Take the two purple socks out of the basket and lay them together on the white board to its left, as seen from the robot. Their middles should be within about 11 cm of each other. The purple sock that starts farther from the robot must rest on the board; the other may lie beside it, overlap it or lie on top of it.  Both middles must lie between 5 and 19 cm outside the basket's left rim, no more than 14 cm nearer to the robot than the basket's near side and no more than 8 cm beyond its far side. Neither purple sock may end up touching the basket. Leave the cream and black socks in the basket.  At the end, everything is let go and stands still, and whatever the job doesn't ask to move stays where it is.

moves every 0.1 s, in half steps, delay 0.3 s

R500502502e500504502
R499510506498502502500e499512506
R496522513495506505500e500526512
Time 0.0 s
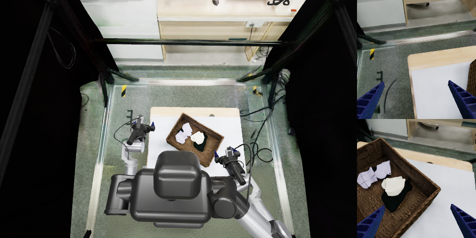C572 R573798294479558578596498527104e599714187 L438801344512560579599501485103e427765225

R491532520491510506500e499540518
R485540529491510508500e499552527
R476544535490510510500e497560537
R469550540486510513500e497566547
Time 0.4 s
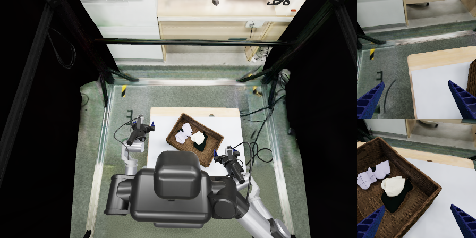C572 R572801295480560577597501524104e599717189 L438801344512560579599501485103e427765225

R456552547484510513500e493570560
R444554551482508513500e491572571
R431550554482504512500e487570582
R420544553481502510500e482566591
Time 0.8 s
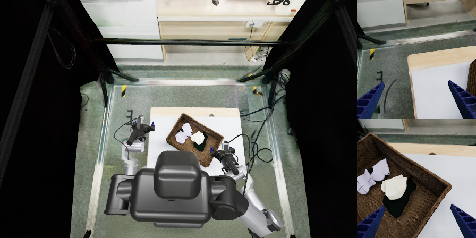C572 R567810302481566573598510516104e598729197 L438801344512560579599501485103e427765225

R413536555479500508500e480558601
R408528554478498504500e475550608
R408518552482494501500e470540613
R409510545483492497500e466528614
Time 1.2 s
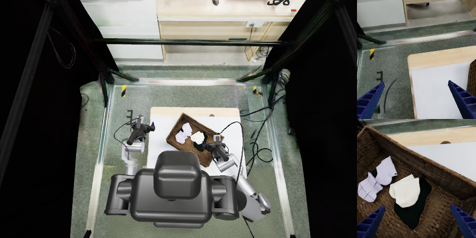C572 R553821312478574563598520510104e595743214 L438801344512560579599501485103e427765225

R418502542482492491500e462518615
R426492540486490488500e460508613
R440484540489492484500e460496605
R452480535490492481500e459490597
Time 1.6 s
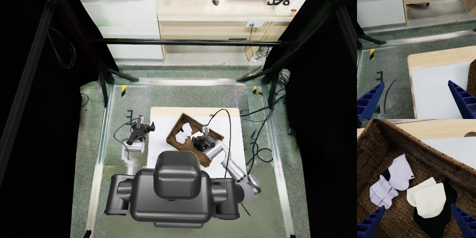C572 R535825321477583551597521510104e589750237 L438801344512560579599501485103e427765225

R459474532494492481500e459484587
R473474527496496480500e463480574
R478474526499496482500e467480563
R486478523499496486500e473480550
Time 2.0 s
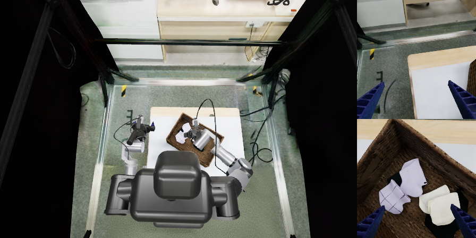C572 R524821328485589543599510514104e581750257 L438801344512560579599501485103e427765225

R491482516500498490500e480484534
R496490509501500494500e487492519
R496496503e494496509
hold
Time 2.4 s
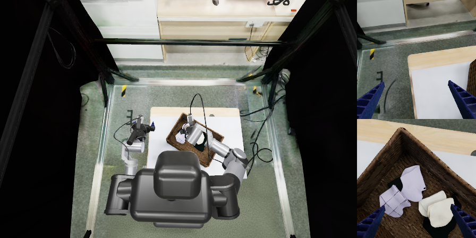C572 R520817333494591541599499516104e575746269 L438801344512560579599501485103e427765225

hold
hold
hold
R498508498498500498500e495498505
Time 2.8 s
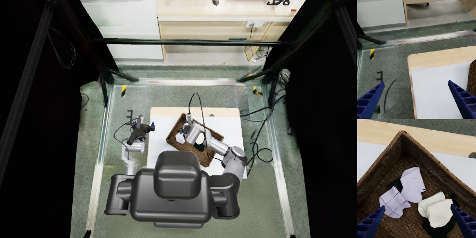C572 R519816334496591542599497516104e574745271 L438801344512560579599501485103e427765225

R485530497492498499500e484496513
R468556494488498502500e469496522
R466574494486498501500e459492530
R473582497485500497500e449490534
R485576509489502496500e443486535
R497566519493504495500e447484532
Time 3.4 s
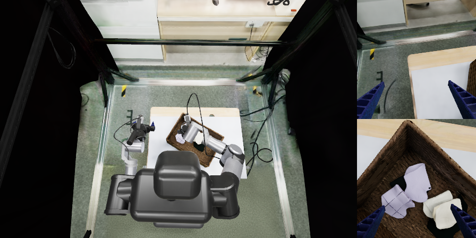C572 R515824333495593536599499517104e570744274 L438801344512560579599501485103e427765225

R511552526499506492500e452484527
R513534528501506494500e459486520
R512518522501504496500e476492513
R506506511e489496504
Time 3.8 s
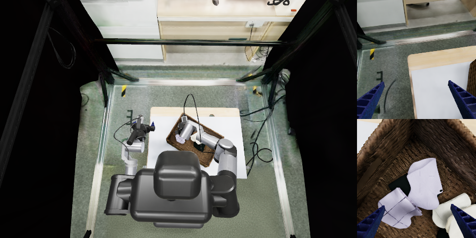C572 R512838335497596529599498515104e560742281 L438801344512560579599501485103e427765225

hold
hold
R496500501
R496500501
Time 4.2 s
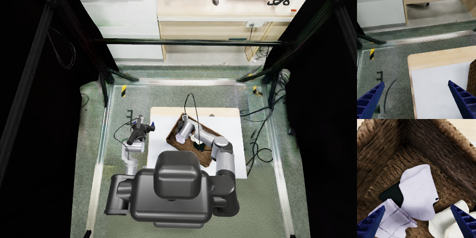C572 R514842338501596529599496513104e555740283 L438801344512560579599501485103e427765225

hold
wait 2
R498508500500500500460
R496516501500500500460
R498520500500500500472
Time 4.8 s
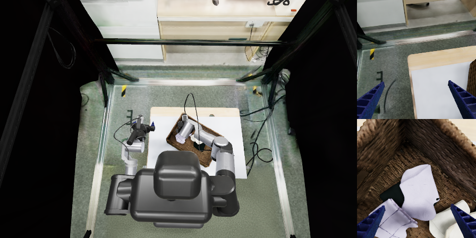C572 R514842338500596529599496513104e555740283 L438801344512560579599501485103e427765225

R500518500500500500491
R502518498
R500516498
R502516498
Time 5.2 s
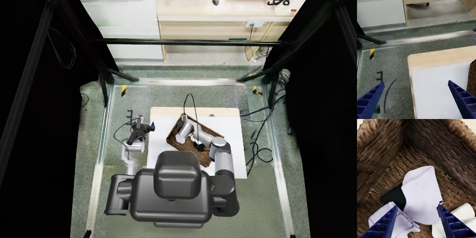C572 R513844339500595530599496513064e552741283 L438801344512560579599501485103e427765225

R502514500
R502512498
R500510498
R500510498
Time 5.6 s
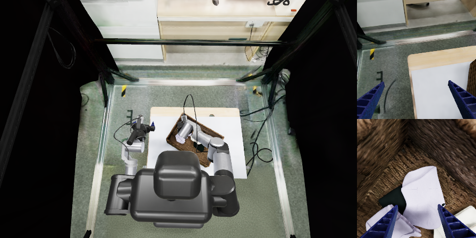C572 R513847339500595530599496513064e550742282 L438801344512560579599501485103e427765225

R502510498
R504512497
R502512498
R502512498
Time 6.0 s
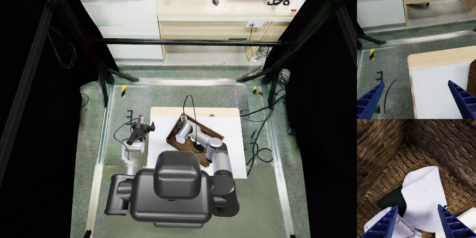C572 R512849339500595530599496513064e547742281 L438801344512560579599501485103e427765225

R502510498
R504510497
R502512498
R502512498e486496503
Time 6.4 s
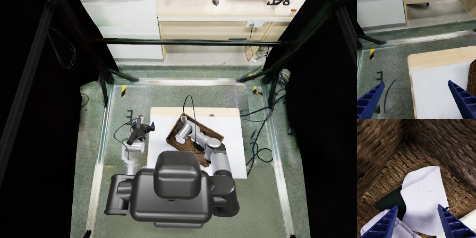C572 R512851339500595530599496513064e545743281 L438801344512560579599501485103e427765225

R501508496
R501504496
R501502494
R501502494
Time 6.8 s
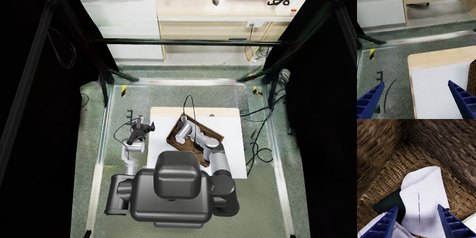C572 R512852339500595530599496513064e544742281 L438801344512560579599501485103e427765225

R501504496
R501504496
R501504496
R501504496
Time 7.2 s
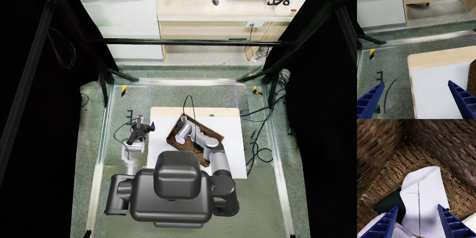C572 R512852339500595530599496513064e544742281 L438801344512560579599501485103e427765225

R501504496
R501502496
R507502495498500500488
R513502495498500500488
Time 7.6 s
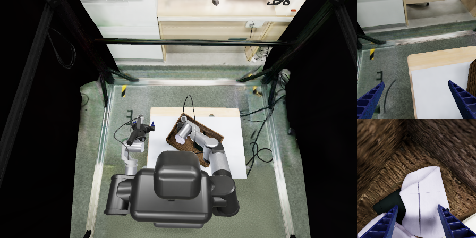C572 R512852339500595530599496513064e543742281 L438801344512560579599501485103e427765225

R516504497498500500481
R518506497500502498486
R520504496500502498478
R515504495498500500486
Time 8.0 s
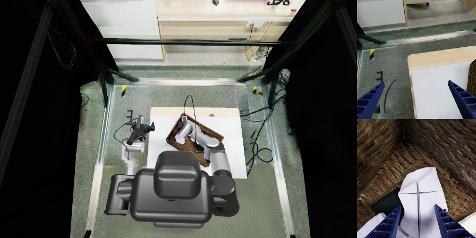C572 R514852340500595530599496514053e545742282 L438801344512560579599501485103e427765225

R515504495498500500481
R515504495498502500487
R509502494498502500475
R505502493500500500479
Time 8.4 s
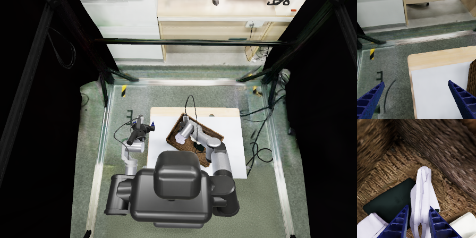C572 R517852340500595530599495514028e547742282 L438801344512560579599501485103e427765225

R503482493498500500483
R502462491498500498485
R492434487500498502485
R476418478503494504485
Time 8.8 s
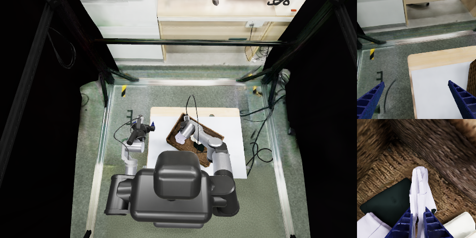C572 R518851340500595530599496513016e550741282 L438801344512560579599501485103e427765225

R462414458509482506490
R447416445514472512490
R446424429513468514490e566472496
R444426427513470514490e552476494
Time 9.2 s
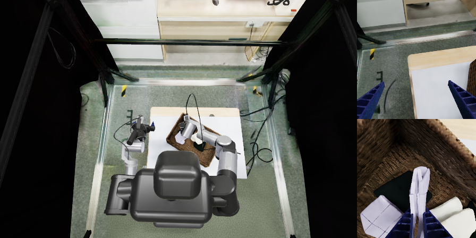C572 R516838336499595531599496515015e561737284 L438801344512560579599501485103e427765225

R444424429514470512490
R444426427514470512490
R446428427514470512490
R448428426515470514490
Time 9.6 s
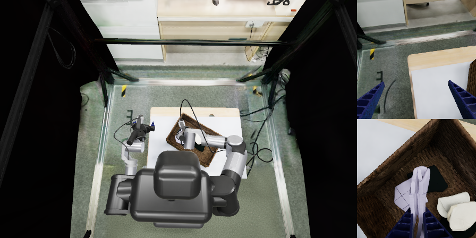C572 R505822324484591539594502535015e574732283 L438801344512560579599501485103e427765225

R453438435512474512490
R461448442510478508490
R480472469505488505490
R496490491
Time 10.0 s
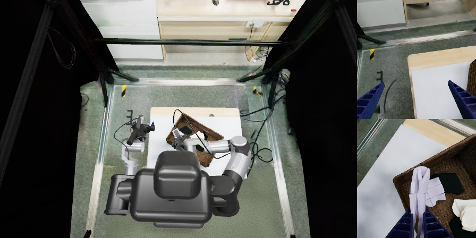C572 R494807310467584544584504555015e578730282 L438801344512560579599501485103e427765225

R504500501
hold
hold
hold
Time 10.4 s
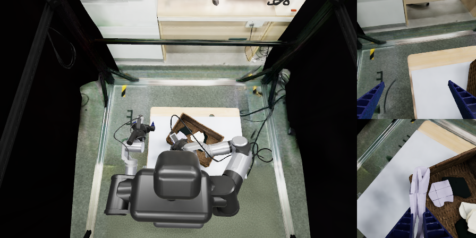C572 R490802305461581544579505561015e579730282 L438801344512560579599501485103e427765225

R491504494502498500490
R481508487502496502490
R476512482503494504490
R479512484502494502490
R478512482502494502490
R486506490
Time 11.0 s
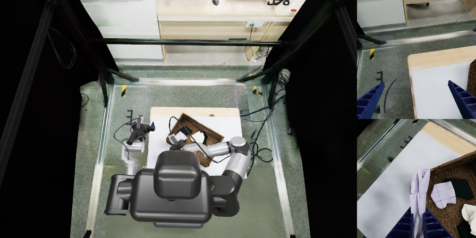C572 R488803303460580544578505563014e578732281 L438801344512560579599501485103e427765225

R488512492500498502490
R483518495502496502490
R480522491502494502490
R480522491502494502490
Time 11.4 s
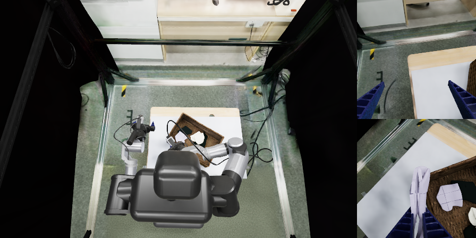C572 R484804300457579544576505565014e576734280 L438801344512560579599501485103e427765225

R480522491503494504490
R480522491503494504490
R482522491502494502490
R485516495
